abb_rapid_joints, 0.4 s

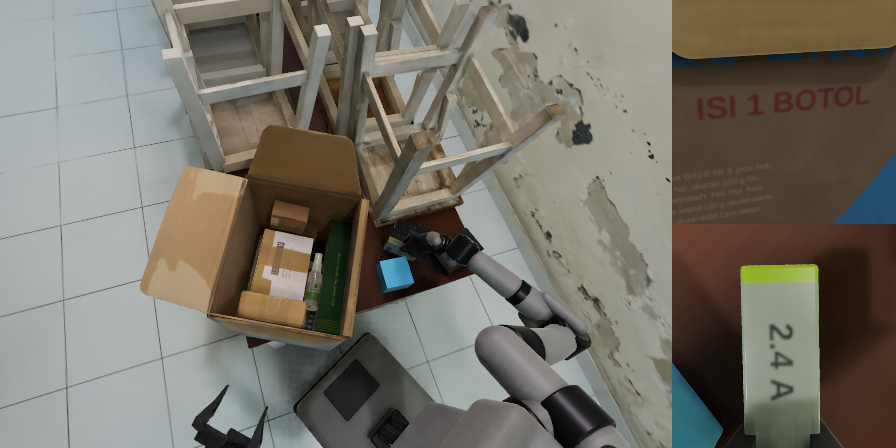R joints 36 56 31 -133 21 60 -37, 385 -362 61, 38 17 -91, 41 -91 0, 14. L joints 41 38 39 -128 51 1 -83, 373 227 264, 36 -93 10, -93 -36 1, 89. Torso joints 689. Base. Camera 346 99 1068, 22 -32 -92, -68 -72 9
T_ROB_R: MoveAbsJ [35.9,56.2,30.6,-133.1,20.8,59.9,-37.1], vmax, fine, tool0;
T_ROB_R: g_MoveTo 13.6;
T_ROB_L: MoveAbsJ [41.1,38.2,39.3,-127.8,50.8,1.3,-82.9], vmax, fine, tool0;
T_ROB_L: g_MoveTo 89.0;
Set_torso [688.5];
Set_base [0.0,0.0,0.0];

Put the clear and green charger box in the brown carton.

T_ROB_R: MoveAbsJ [38.0,58.2,46.5,-140.7,25.4,66.3,-45.9], vmax, fine, tool0;
T_ROB_R: g_MoveTo 0.4;
Set_base [-0.1,0.0,0.0];
